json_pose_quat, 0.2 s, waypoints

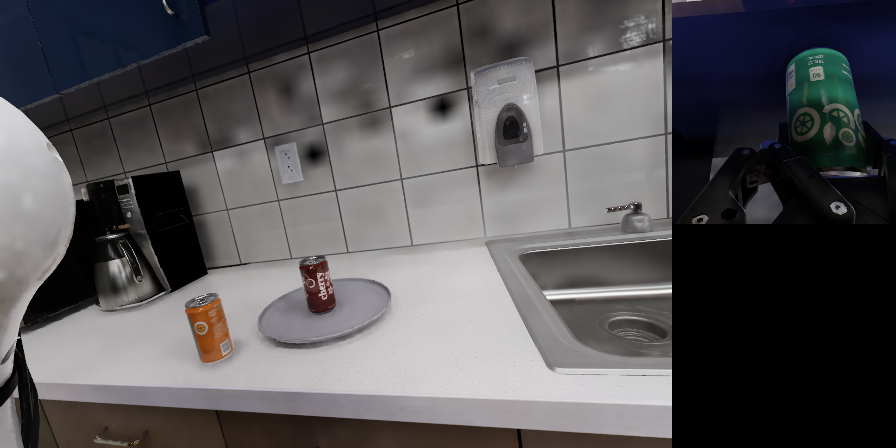R 635 -82 717, 65 -2 -76, 4 100 1, 58. Camera -41 -276 275, 92 35 -17, 31 -93 -19
{"arm": {"position": [0.635, -0.082, 0.717], "rotation": [0.348, 0.021, 0.937, -0.002], "gripper": 0.058}}

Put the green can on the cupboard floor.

{"arm": {"position": [0.633, -0.080, 0.712], "rotation": [0.342, 0.022, 0.939, -0.010], "gripper": 0.019}}
